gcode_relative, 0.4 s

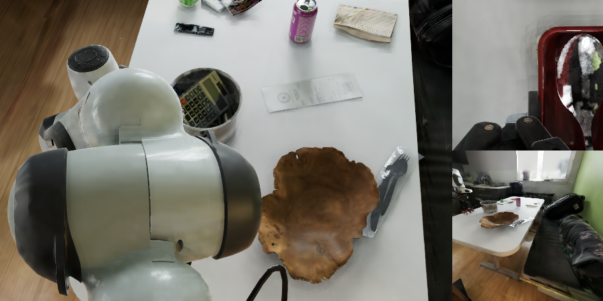R 438 455 37, 0 1 -100, -26 97 1, 52. Camera 133 -4 959, 42 26 -87, 53 -85 1

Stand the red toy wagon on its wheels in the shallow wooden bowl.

G91 G1 X-8.2 Y-32.3 Z62.5 A-0.2 B0.1 C0.1 S11.5
